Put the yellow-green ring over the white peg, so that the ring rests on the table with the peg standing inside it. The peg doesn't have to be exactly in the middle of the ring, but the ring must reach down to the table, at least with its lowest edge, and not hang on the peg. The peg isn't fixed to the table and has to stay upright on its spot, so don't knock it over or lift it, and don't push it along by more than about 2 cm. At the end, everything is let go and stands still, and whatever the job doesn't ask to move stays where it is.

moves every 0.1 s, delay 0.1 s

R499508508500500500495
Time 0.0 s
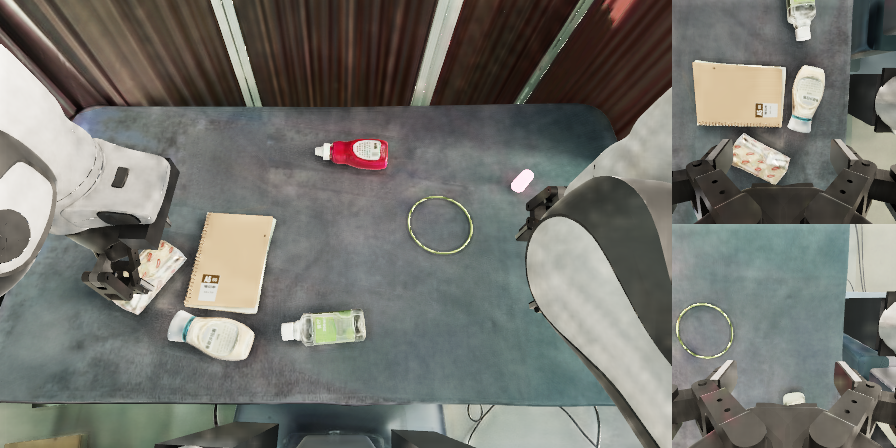C565 R558615285501600499496499400085e553531168 L434617293501600497495497400085e428530176

R498516516500500500495
R496527524500500500492
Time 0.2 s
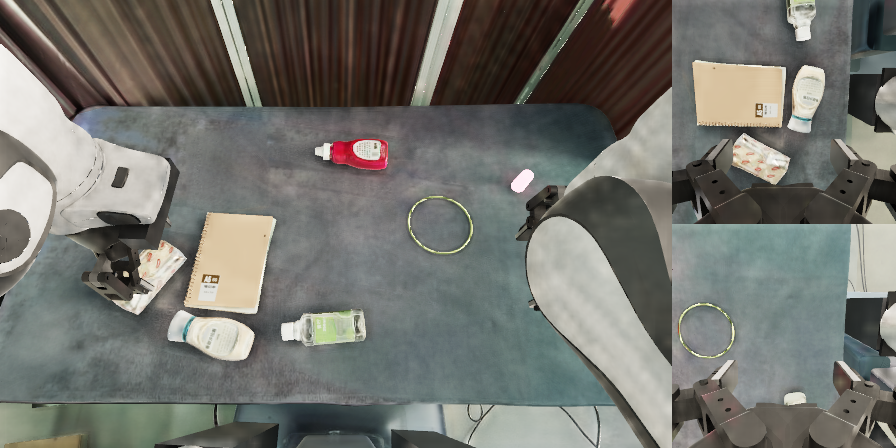C565 R558615286501600500496500400082e553530168 L434617293501600497495497400085e428530176

R494536529499500500495
R493543531498500500492
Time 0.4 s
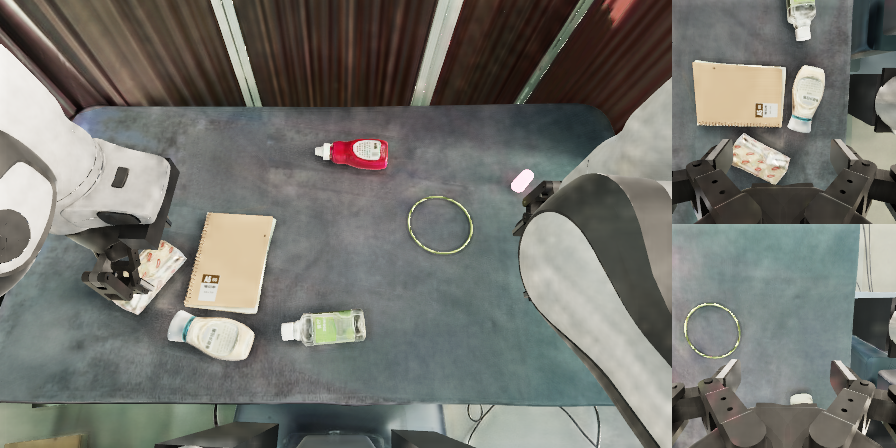C565 R558617289501600502496502400077e553529171 L434617293501600497495497400085e428530176

R492546532497500501495
R491546531497501501492
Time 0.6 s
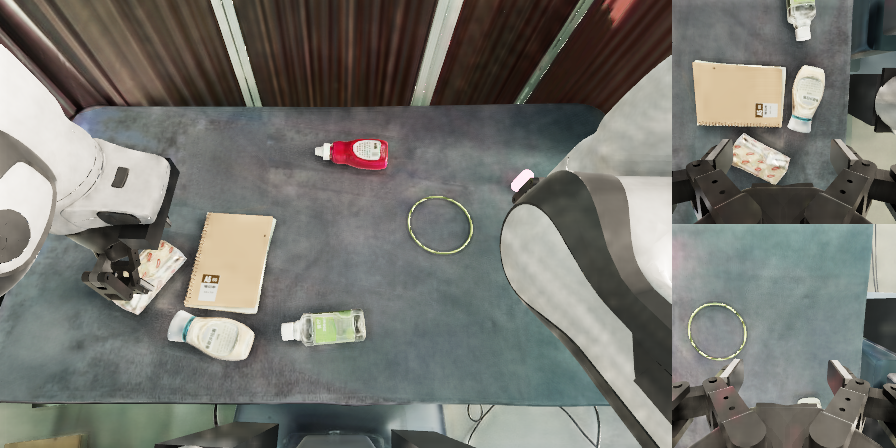C565 R558622294501600502496502400072e553527178 L434617293501600497495497400085e428530176

R490545531497501501495
R490544531497501501492
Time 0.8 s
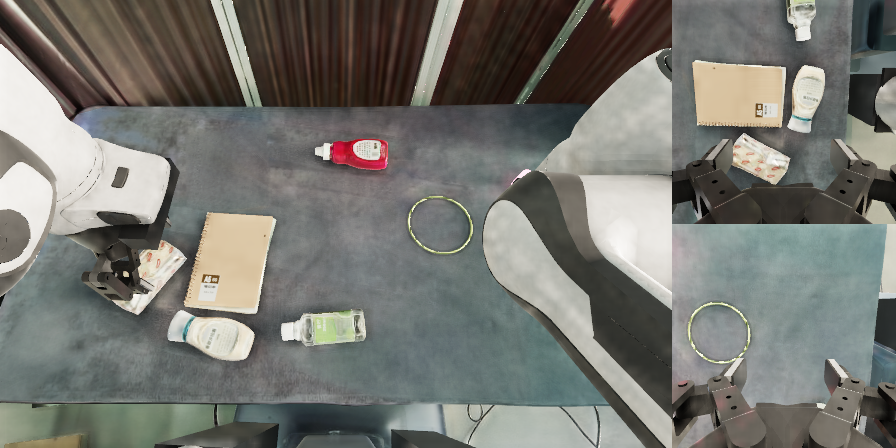C565 R558629298501600502497502400067e554524185 L434617293501600497495497400085e428530176

R489544532498501501495
R489545531498502501492
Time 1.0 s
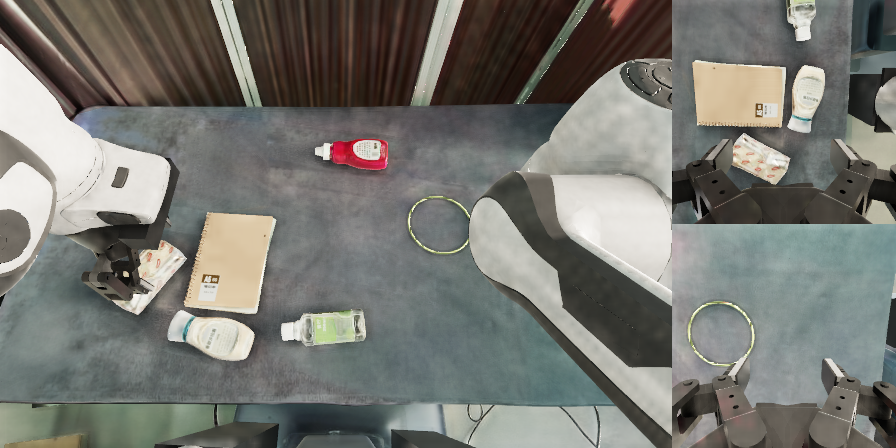C565 R557634302501600502497502400062e554523192 L434617293501600497495497400085e428530176

R489546530498502501495
R489548528498502501492
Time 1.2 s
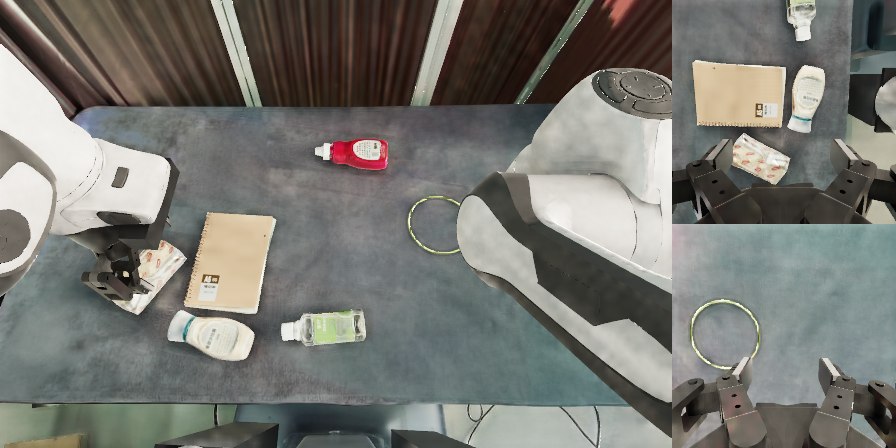C565 R557640306501600502497502400057e554522200 L434617293501600497495497400085e428530176

R490549526498502501495
R491551524498502501492
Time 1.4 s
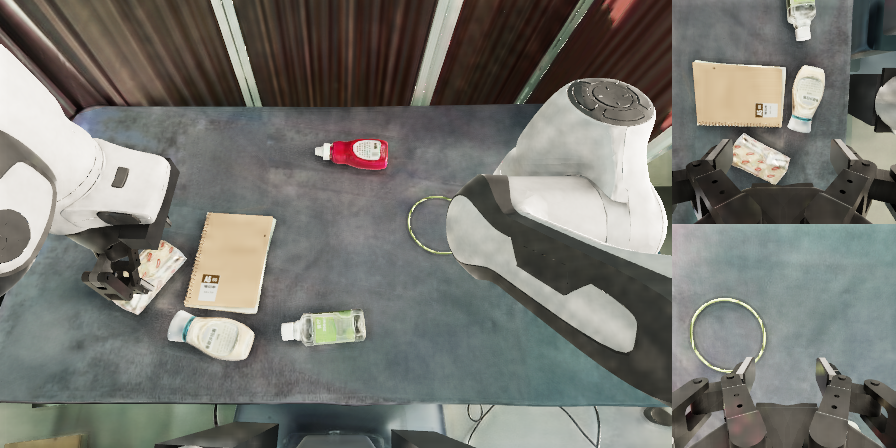C565 R556645308501600502497502400054e554522205 L434617293501600497495497400085e428530176

R491552523498502501495
R492553520498502501491
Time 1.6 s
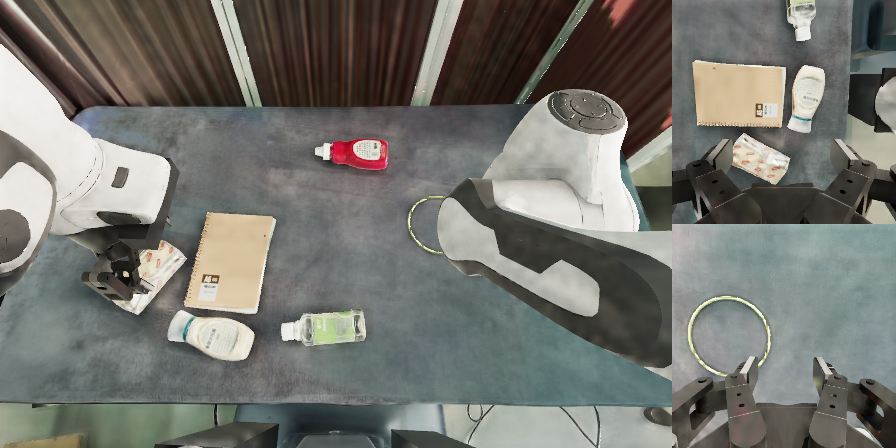C565 R556653312501600502497502400048e554523215 L434617293501600497495497400085e428530176

R492552518498502501495
R493540514
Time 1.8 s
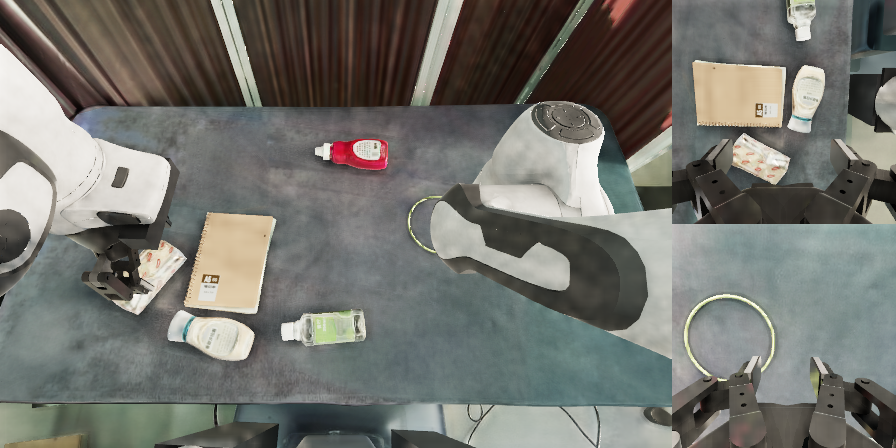C565 R555658314501600502497502400044e555523220 L434617293501600497495497400085e428530176

R493536511498502501496
R494532510499502500495
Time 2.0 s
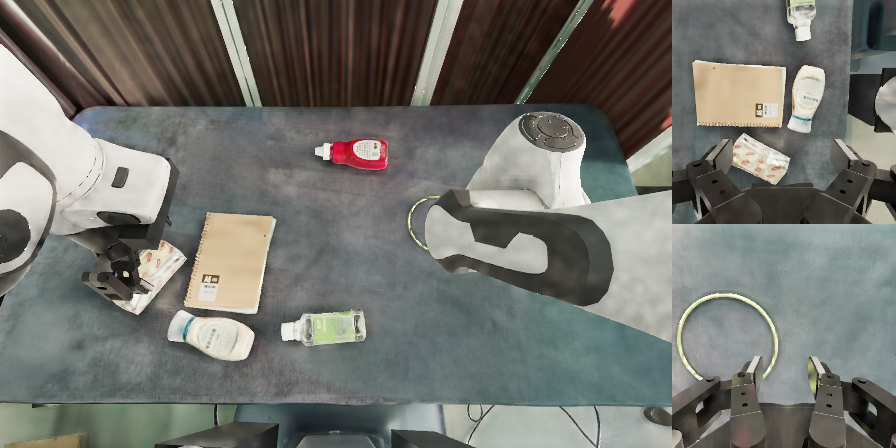C565 R555665316500600501497501400040e555525228 L434617293501600497495497400085e428530176

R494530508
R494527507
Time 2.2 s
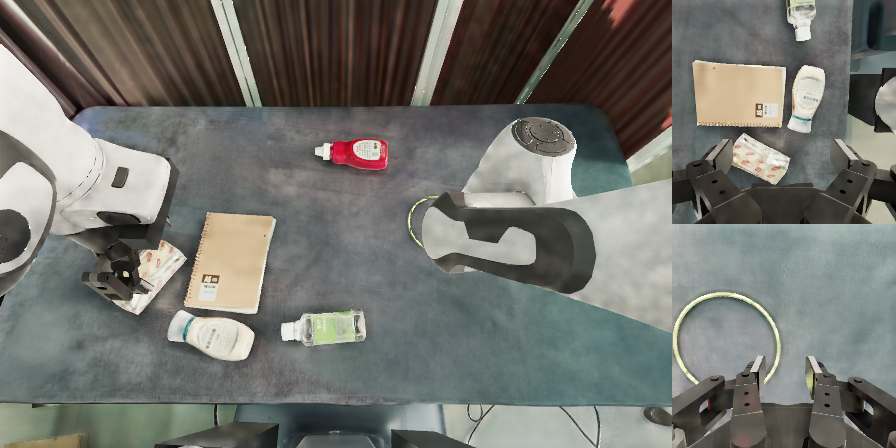C565 R555668316500600501497501400036e555526231 L434617293501600497495497400085e428530176

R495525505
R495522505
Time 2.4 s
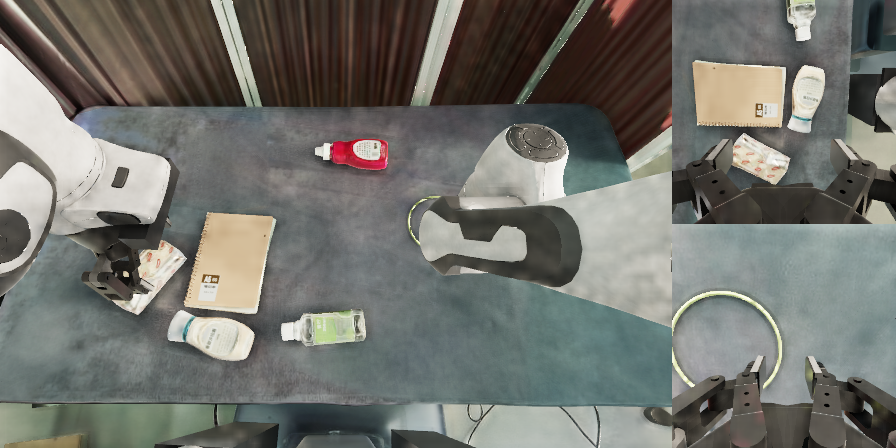C565 R554672317500600501496501400036e555528235 L434617293501600497495497400085e428530176

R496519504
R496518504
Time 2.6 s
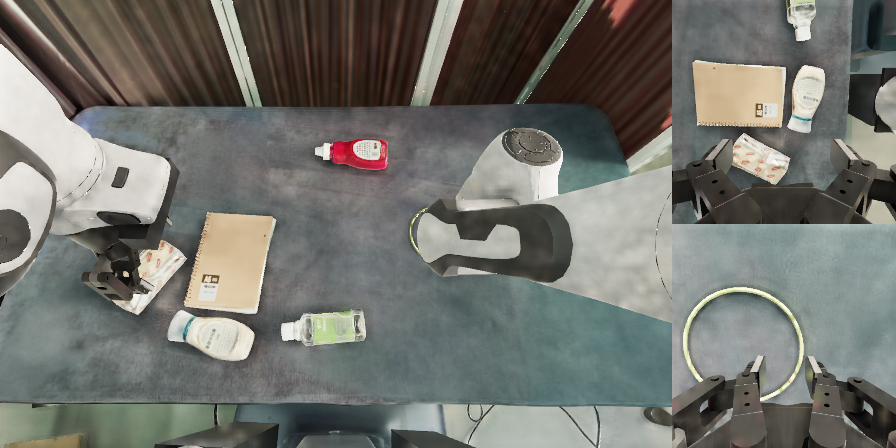C565 R554674317500600501496501400036e555529237 L434617293501600497495497400085e428530176

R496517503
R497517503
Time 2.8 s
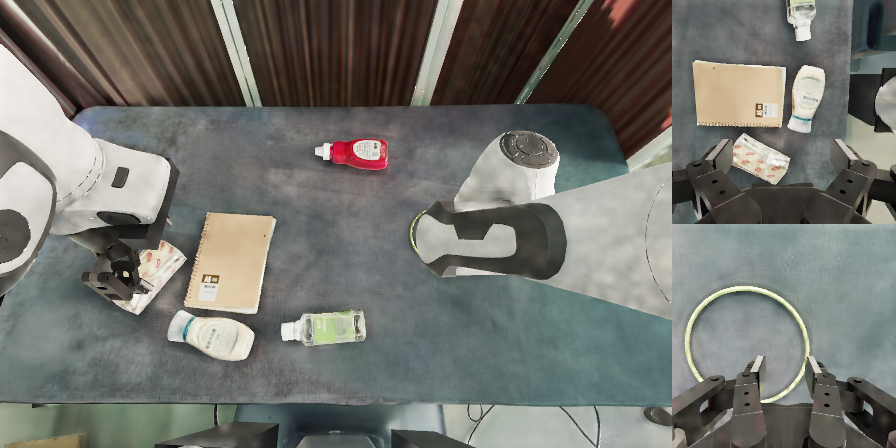C565 R554676318500600501496501400036e555529239 L434617293501600497495497400085e428530176

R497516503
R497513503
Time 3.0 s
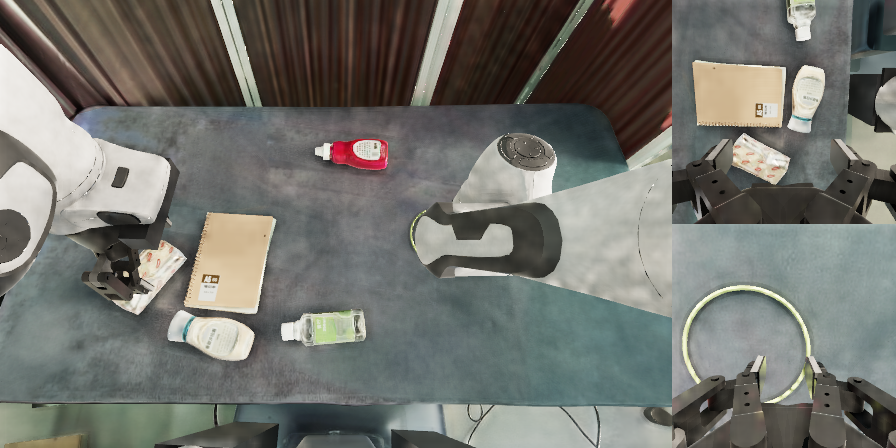C565 R554677318500600501496501400036e555530240 L434617293501600497495497400085e428530176

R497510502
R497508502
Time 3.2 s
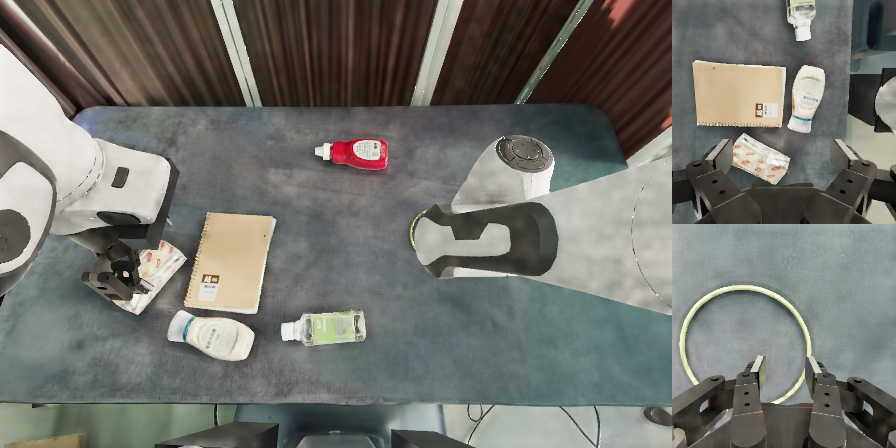C565 R554678318500600501496501400036e555530241 L434617293501600497495497400085e428530176

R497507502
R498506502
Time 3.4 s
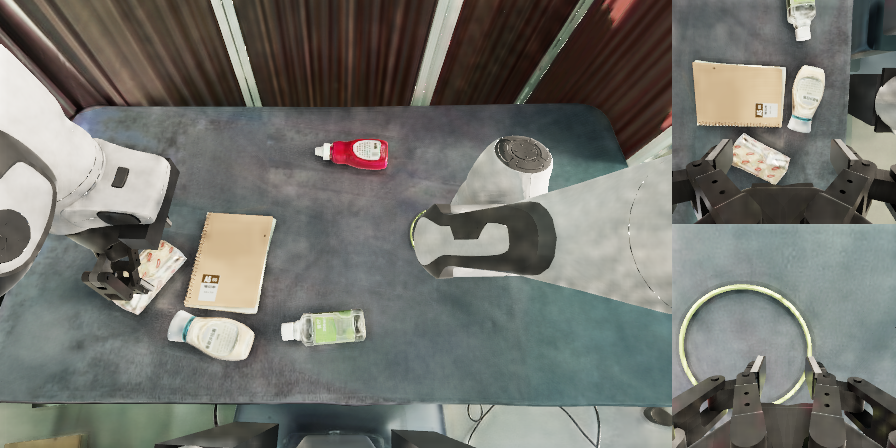C565 R554679318500600501496501400036e555531241 L434617293501600497495497400085e428530176

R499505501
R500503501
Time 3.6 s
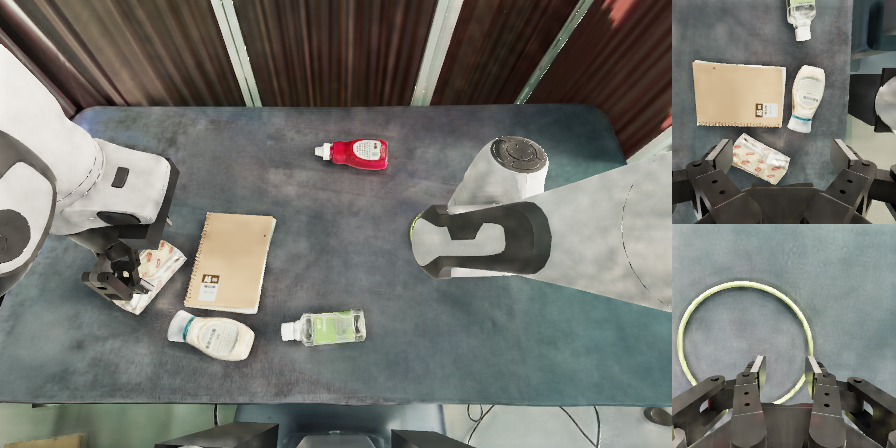C565 R553679318500600500495500400036e555531242 L434617293501600497495497400085e428530176

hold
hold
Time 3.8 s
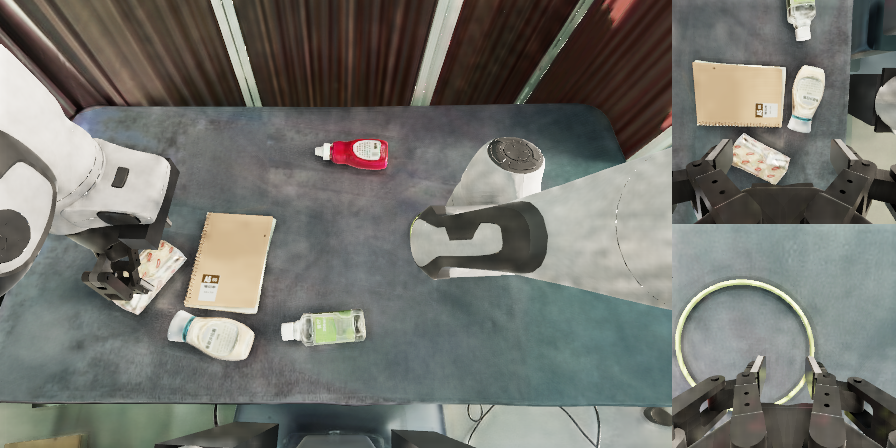C565 R553680318500600500495500400036e555531243 L434617293501600497495497400085e428530176

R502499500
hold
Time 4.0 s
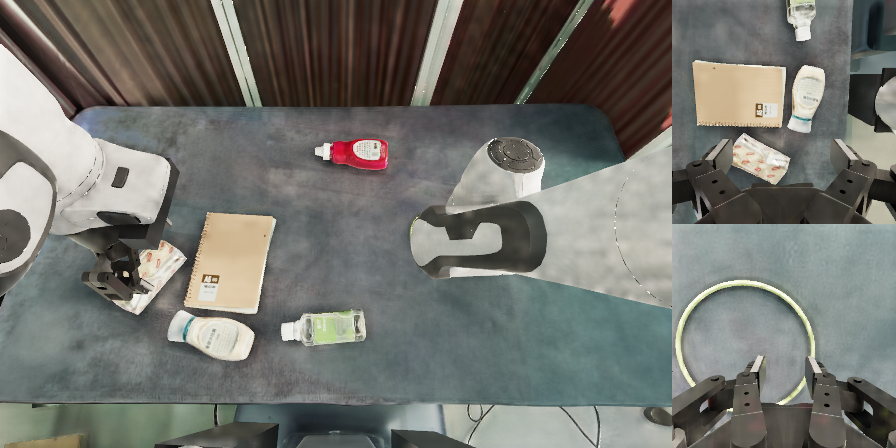C565 R553680319500600500495500400036e555532243 L434617293501600497495497400085e428530176

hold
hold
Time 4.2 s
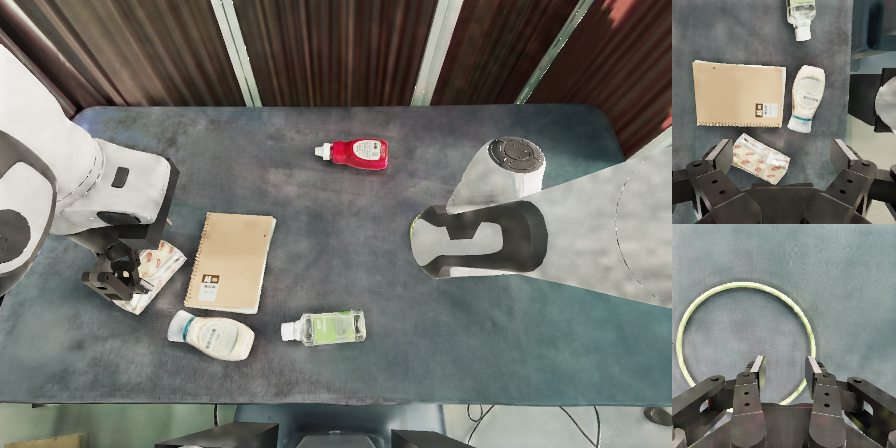C565 R553680319500600500495500400036e555532243 L434617293501600497495497400085e428530176

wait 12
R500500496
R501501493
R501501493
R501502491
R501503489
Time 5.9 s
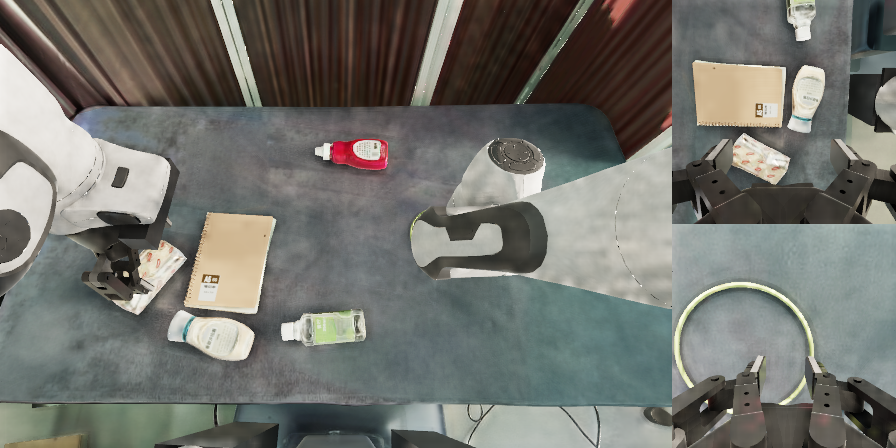C565 R553681318500600500495500400036e555532243 L434617293501600497495497400085e428530176

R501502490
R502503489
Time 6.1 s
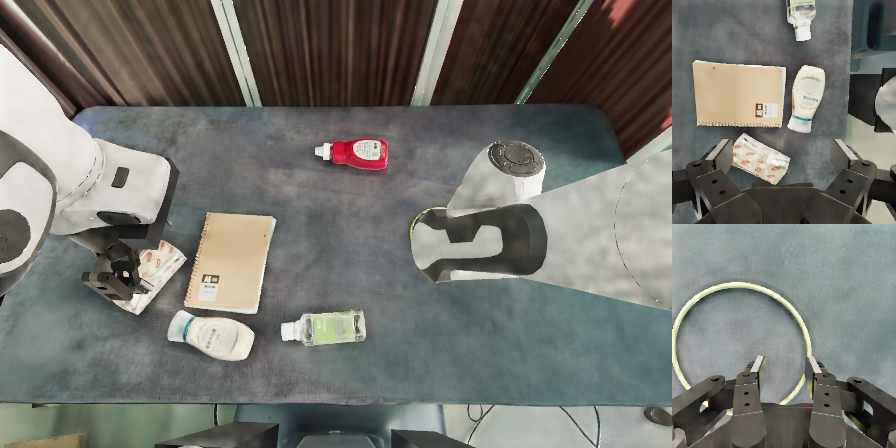C565 R554681317500600500495500400036e555532243 L434617293501600497495497400085e428530176

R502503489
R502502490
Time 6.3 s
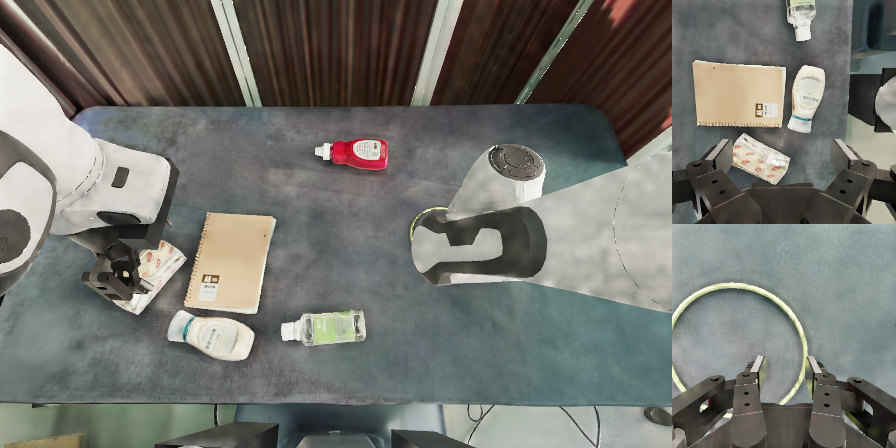C565 R554682316500600500495500400036e555532243 L434617293501600497495497400085e428530176

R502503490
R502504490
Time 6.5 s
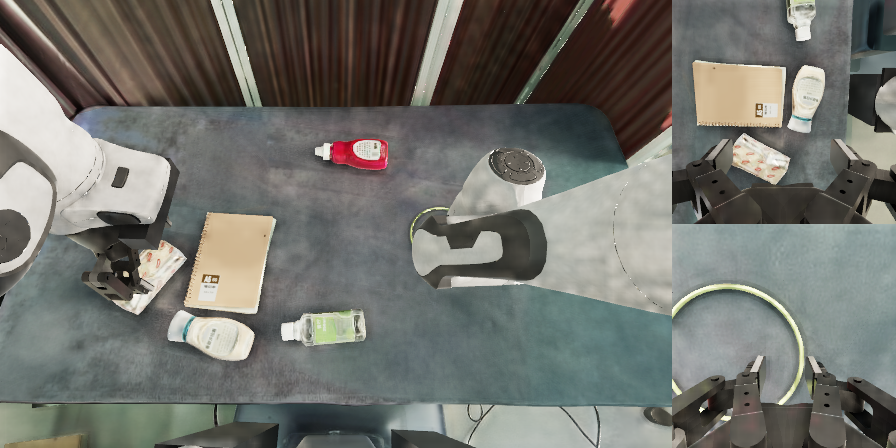C565 R554682315500600500495500400036e555532243 L434617293501600497495497400085e428530176

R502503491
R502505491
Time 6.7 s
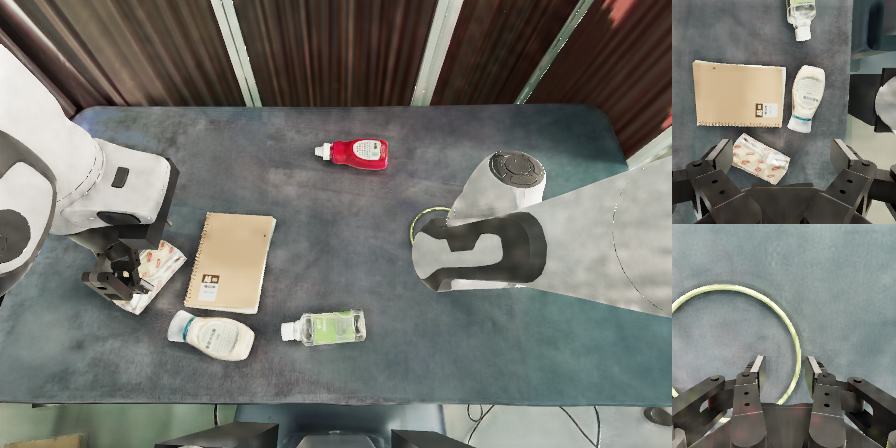C565 R554683315500600500495500400036e555532243 L434617293501600497495497400085e428530176

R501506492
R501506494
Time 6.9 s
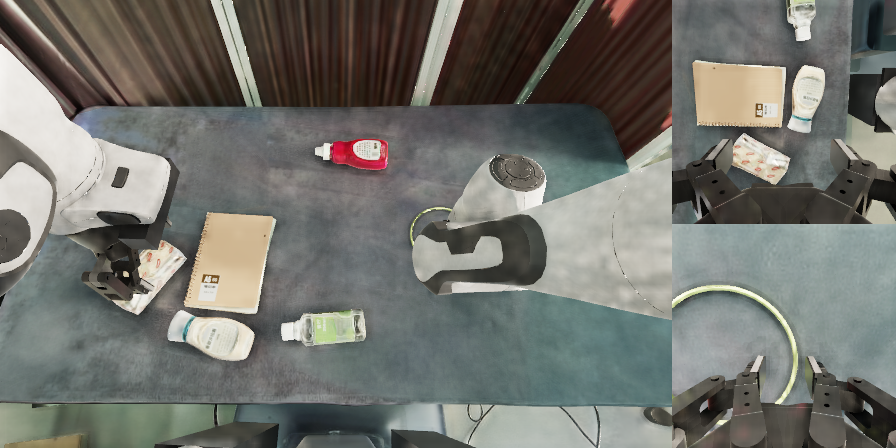C565 R554683313500600500495500400036e555532243 L434617293501600497495497400085e428530176

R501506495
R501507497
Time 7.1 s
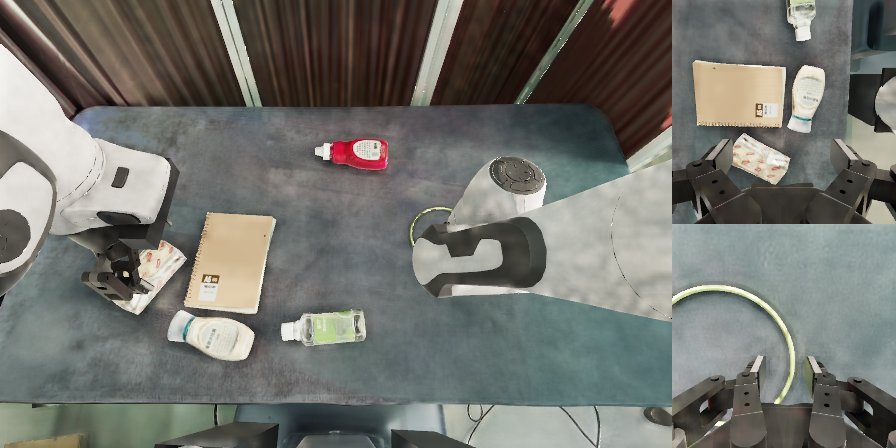C565 R554684313500600500495500400036e555532243 L434617293501600497495497400085e428530176

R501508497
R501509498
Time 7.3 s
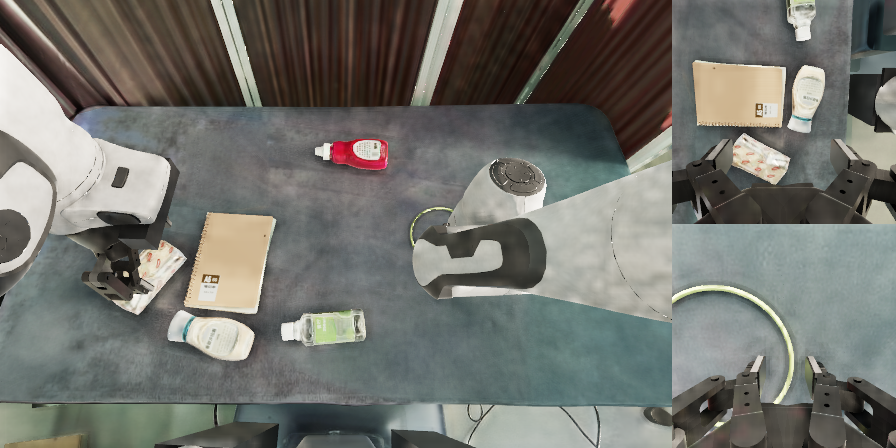C565 R554684313500600500495500400036e555532243 L434617293501600497495497400085e428530176

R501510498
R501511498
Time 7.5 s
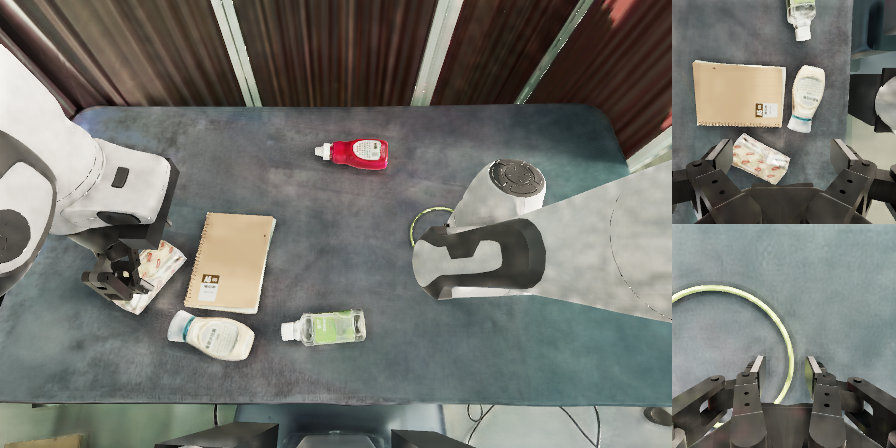C565 R554684313500600501495501400036e555532244 L434617293501600497495497400085e428530176

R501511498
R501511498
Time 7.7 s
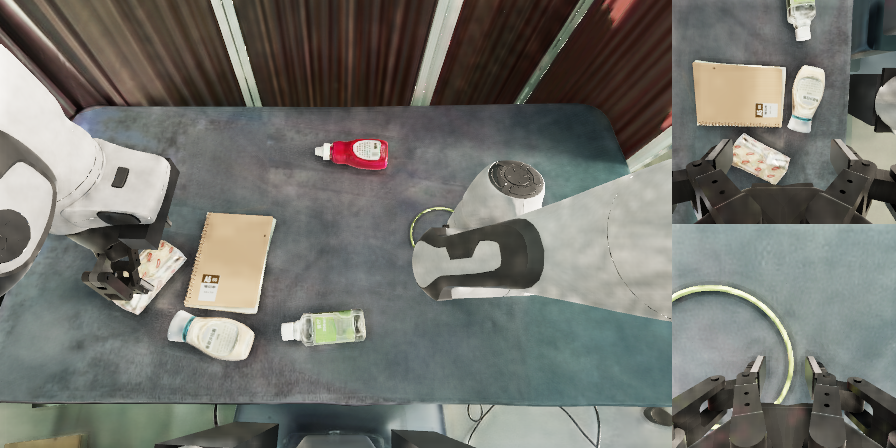C565 R554685312500600501495501400036e555532244 L434617293501600497495497400085e428530176

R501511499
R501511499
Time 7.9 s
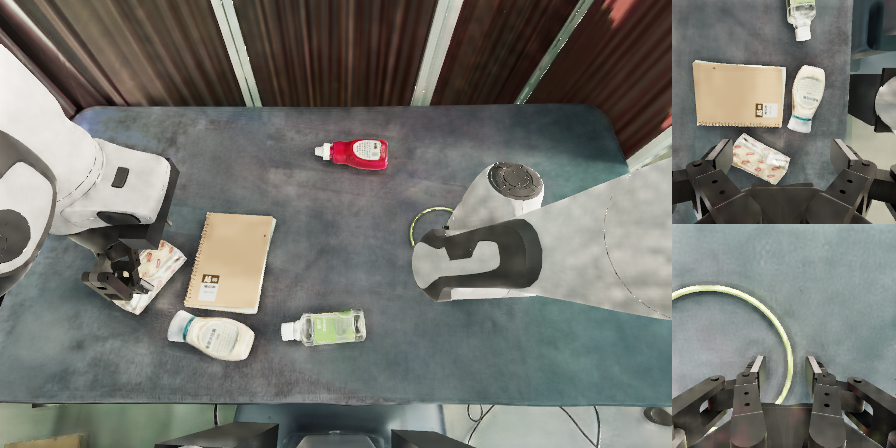C565 R554686312500600501495501400036e555532245 L434617293501600497495497400085e428530176

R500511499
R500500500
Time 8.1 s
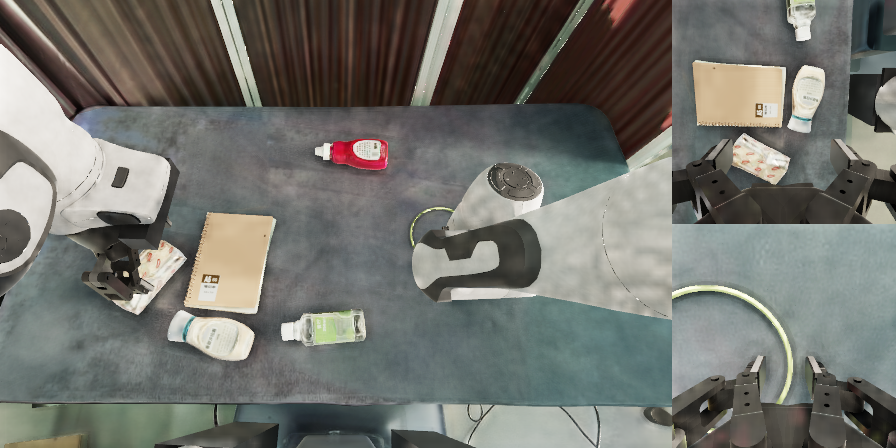C565 R554686312500600501495501400036e555533245 L434617293501600497495497400085e428530176

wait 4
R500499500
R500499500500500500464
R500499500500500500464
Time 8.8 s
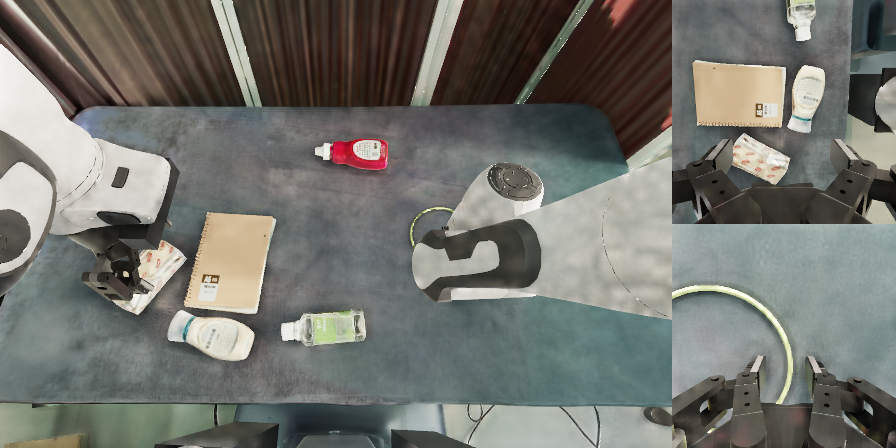C565 R554686312501600500495500400034e555533245 L434617293501600497495497400085e428530176

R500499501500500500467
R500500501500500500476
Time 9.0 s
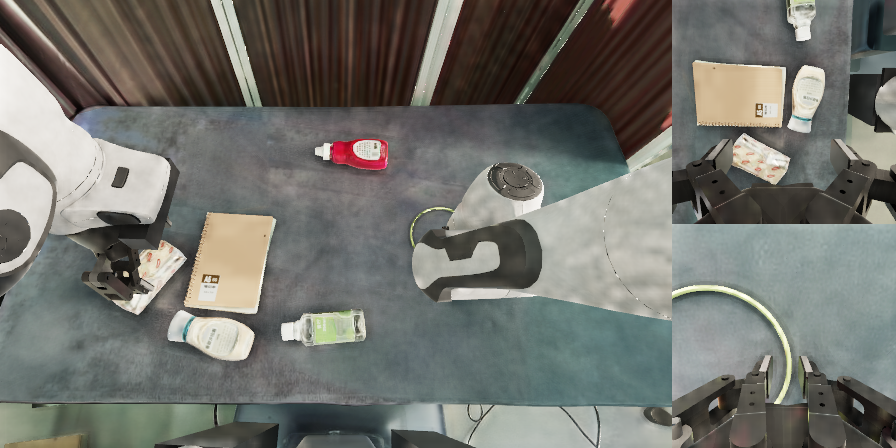C565 R554686312501600500495500400020e555532245 L434617293501600497495497400085e428530176

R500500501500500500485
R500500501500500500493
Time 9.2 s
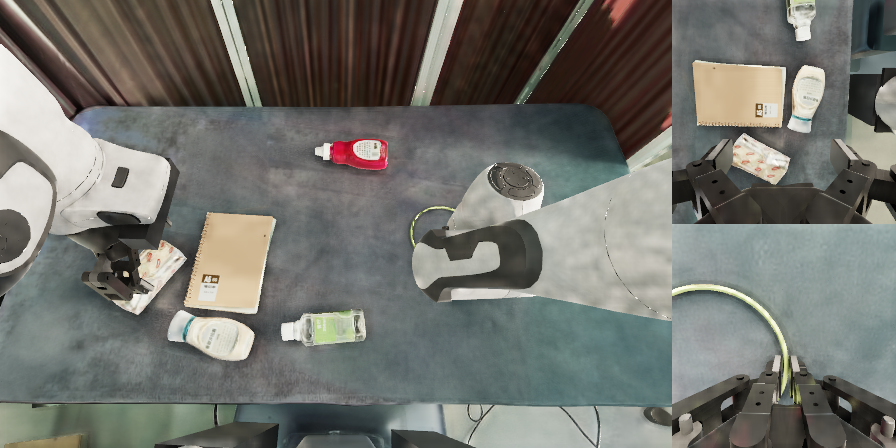C565 R554686312501600500495500400006e555532245 L434617293501600497495497400085e428530176

R500500501500500500494
R500500501500500500494
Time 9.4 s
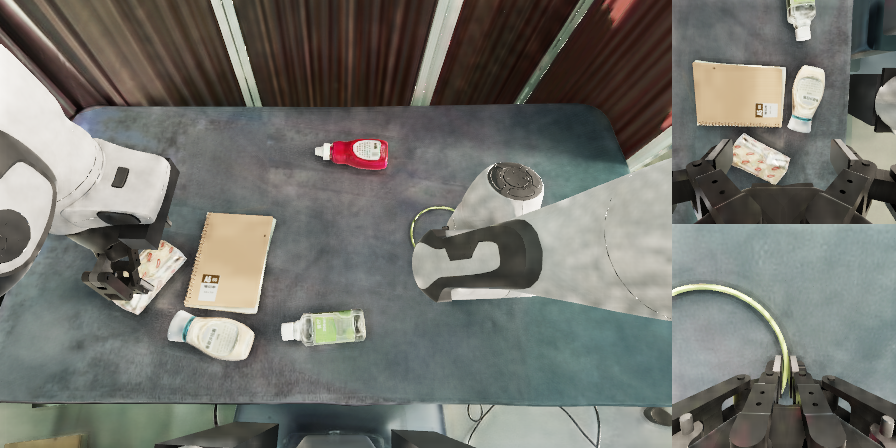C565 R554686312501600500495500400006e555532245 L434617293501600497495497400085e428530176

R500501501500500500494
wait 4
R500494500
R500487500
R500467500
R500447499
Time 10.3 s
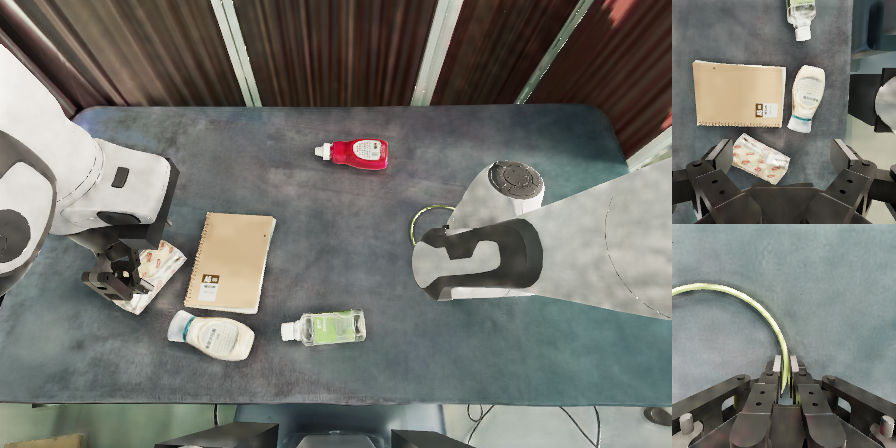C565 R554685313501600501495501400006e555532244 L434616293501600497495497400085e428530176

R500434497
R500429495
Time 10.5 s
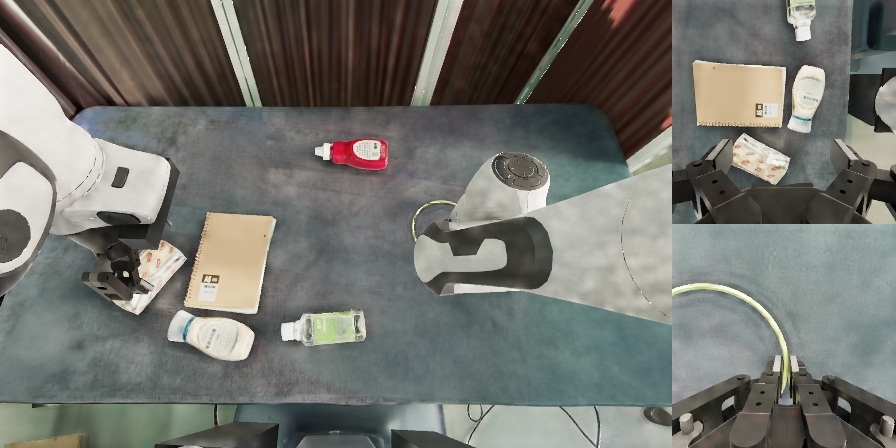C565 R554679314501600501495501400006e555530239 L434616293501600497495497400085e428530176

R499447492
R498467490
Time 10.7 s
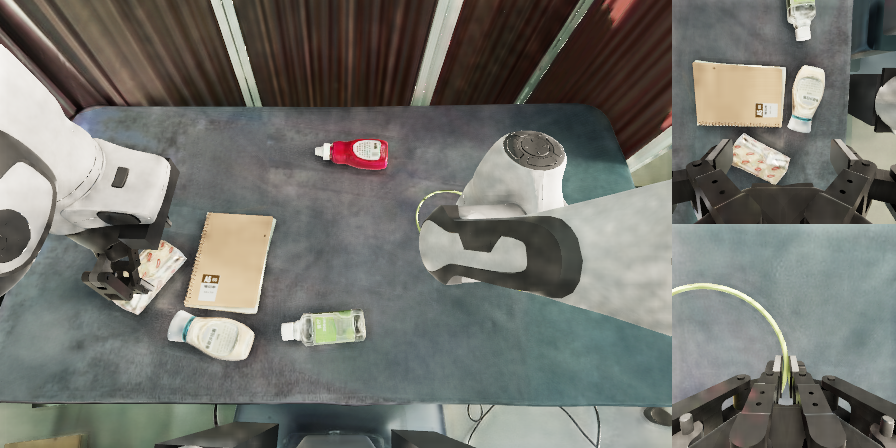C565 R555670315501600501495501400006e555527232 L434616293501600497495497400085e428530176

R497486488
R497497487
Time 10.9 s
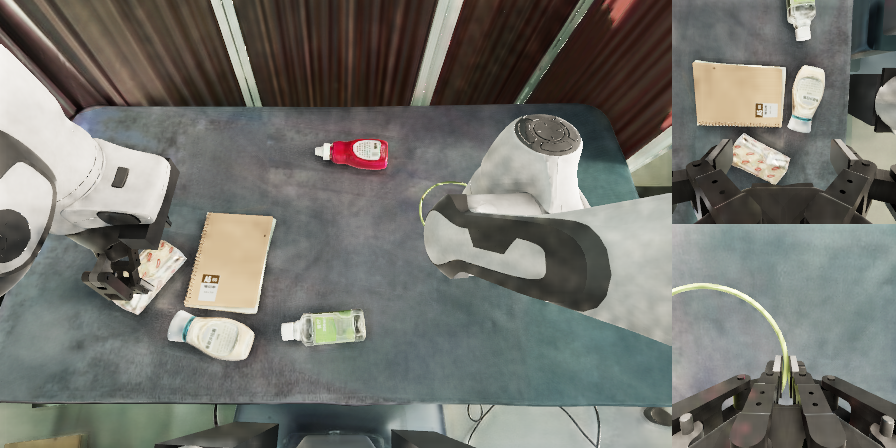C565 R555664316502600502495503400006e555525227 L434616293501600497495497400085e428530176

R497501487
R497501488
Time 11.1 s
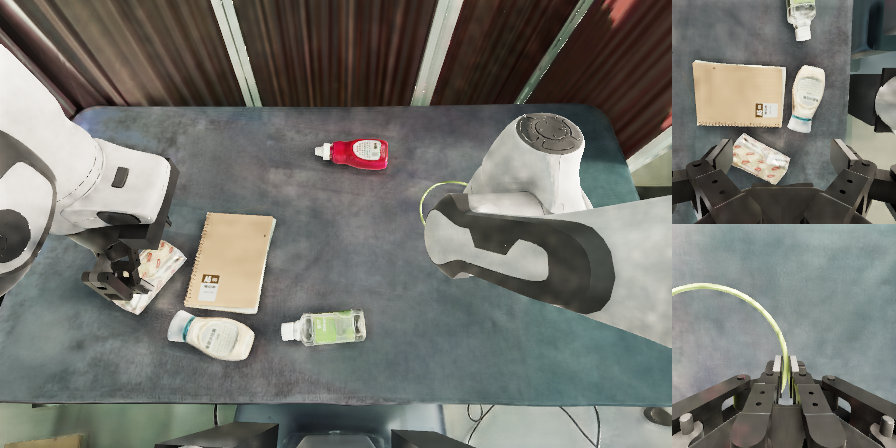C565 R555663315502600502495502400006e555525226 L434616293501600497495497400085e428530176

R497499491
R498497494
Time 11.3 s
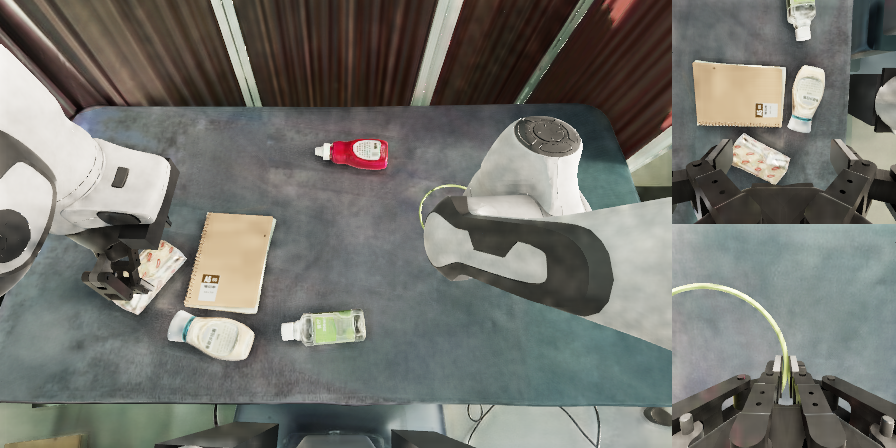C565 R555664313502600501495501400006e555525226 L434616293501600497495497400085e428530176

R499496497
R500496499
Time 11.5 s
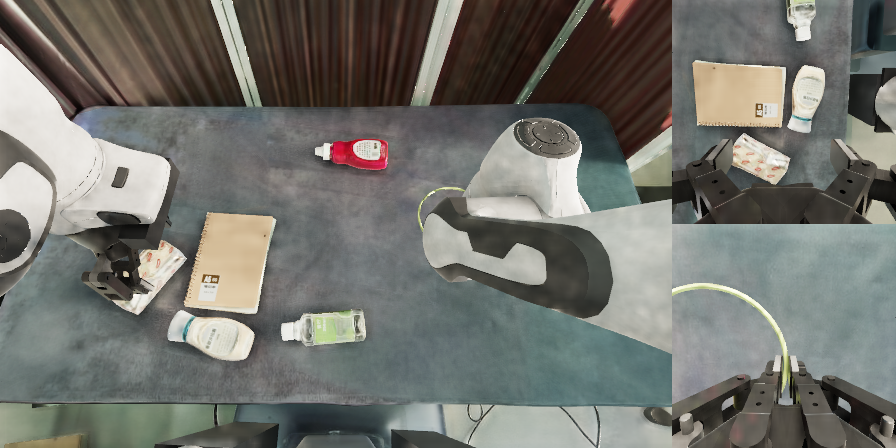C565 R554665313501600500495500400006e554525226 L434616293501600497495497400085e428530176

R501498500
hold
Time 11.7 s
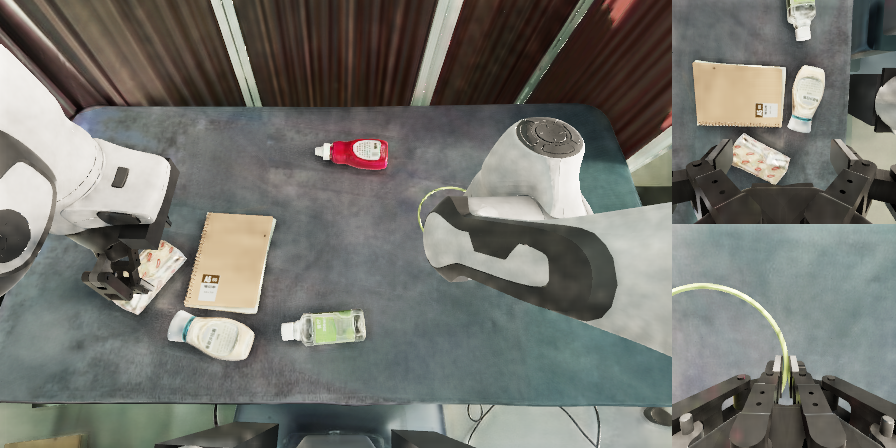C565 R554664312501600500495500400006e554524225 L434616293501600497495497400085e428530176

hold
hold
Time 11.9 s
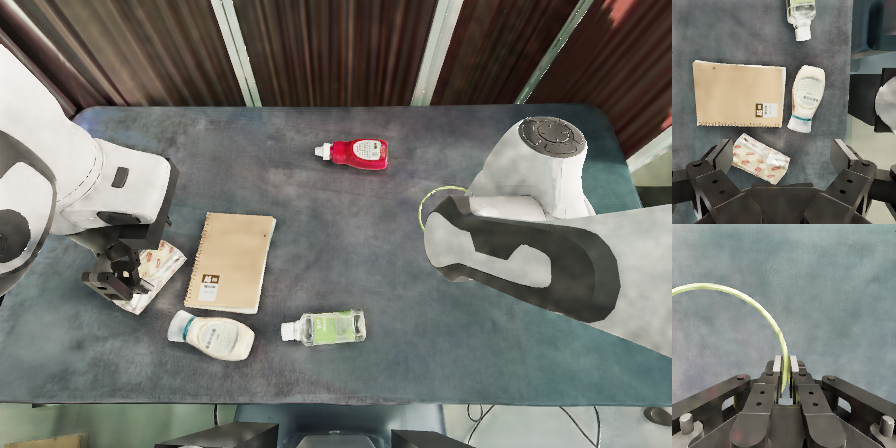C565 R554663312501600500495500400006e554524224 L434616293501600497495497400085e428530176

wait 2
R509501506
R519501512
R530501518
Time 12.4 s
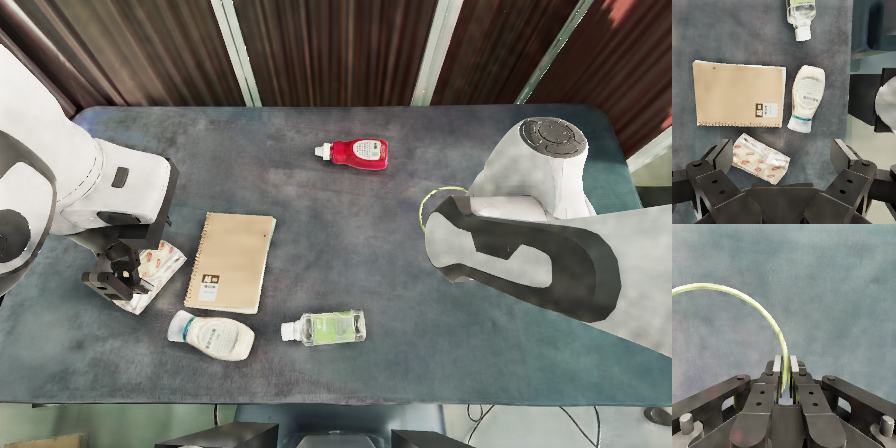C565 R555663312501600500495500400006e555524224 L434616293501600497495497400085e428530176

R537501525
R541502529
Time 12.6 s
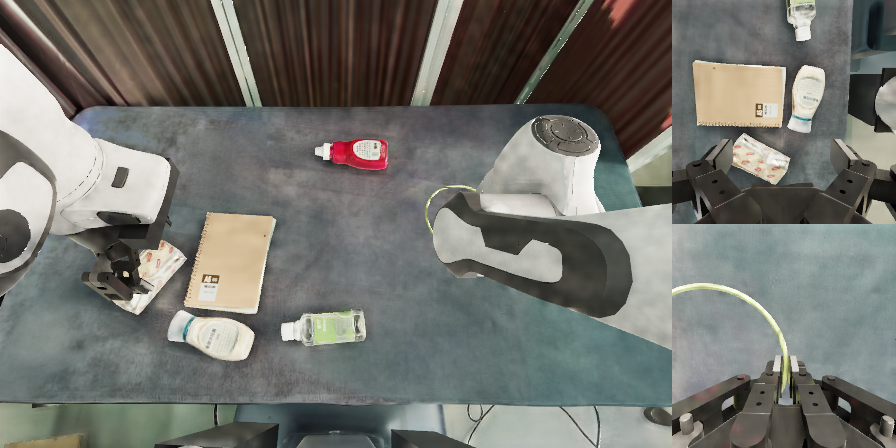C565 R559663313501600501495501400006e555524225 L434616293501600497495497400085e428530176

R542504531
R541505532
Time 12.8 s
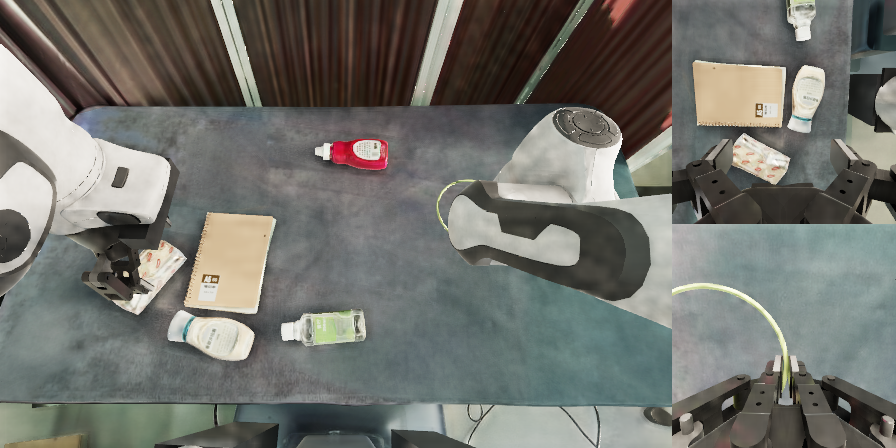C565 R564662315500600502495502400006e556525226 L434616293501600497495497400085e428530176

R541506532
R540506532
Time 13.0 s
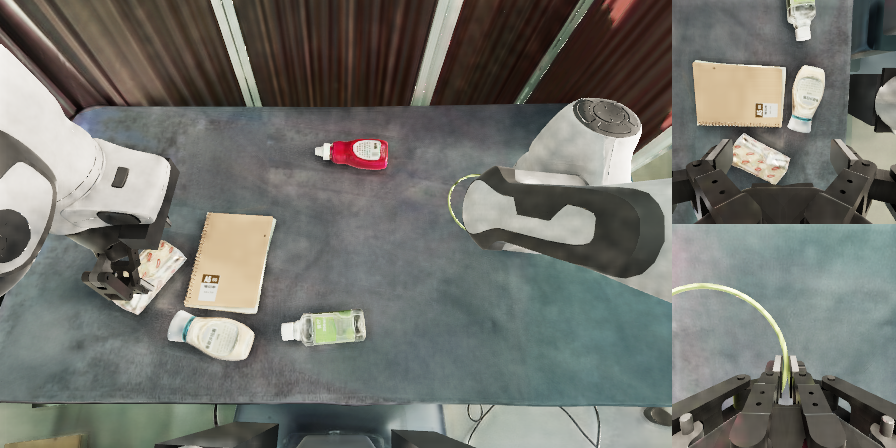C565 R571662319500600502495502400006e558526229 L434616293501600497495497400085e428530176

R541506532
R541506532
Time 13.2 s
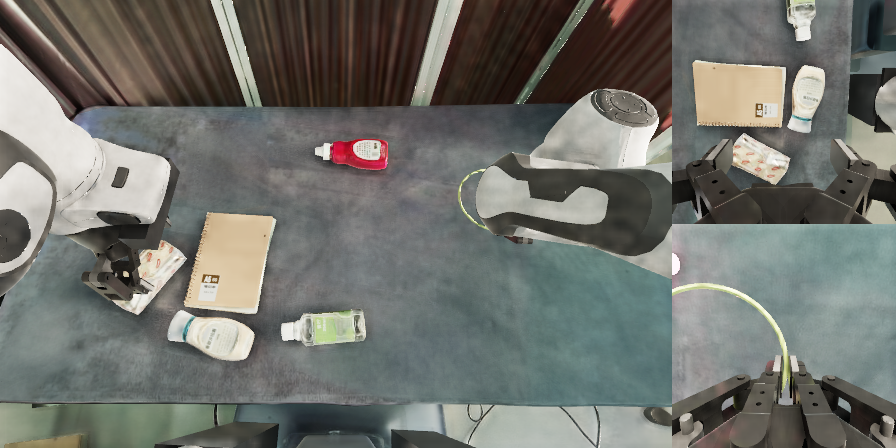C565 R577662323500600502495502400006e559527232 L434616293501600497495497400085e428530176

R542506532
R543507532
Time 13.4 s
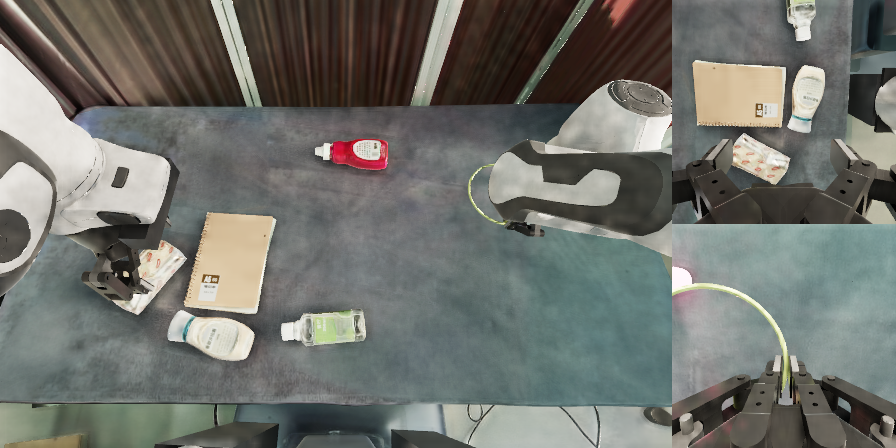C565 R582662326500600502495502400006e561528235 L434616293501600497495497400085e428530176

R543507533
R543510532
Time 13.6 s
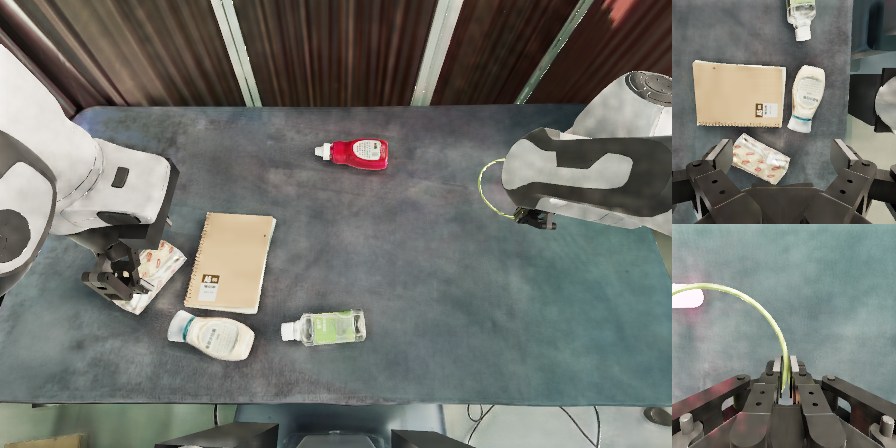C565 R587661328500600502495502400006e562529237 L434616293501600497495497400085e428530176

R542514532
R536526528499499500494
